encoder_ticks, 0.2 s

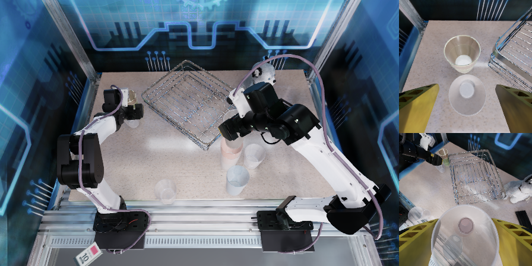R joints 40 72 88 -64 1 1, 248 -102 323, 52 42 -74, 62 -78 0, 81. L joints 2 96 57 -5 0 0, 449 324 111, 70 3 -71, 4 -100 0, 92. Camera -173 3 961, 51 1 -86, 0 -100 -1
2505,2867,3047,1324,2063,2060,81,2075,3146,2700,1990,2051,2043,92

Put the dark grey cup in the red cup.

2508,2840,3031,1344,2055,2055,70,2075,3146,2700,1990,2051,2043,93
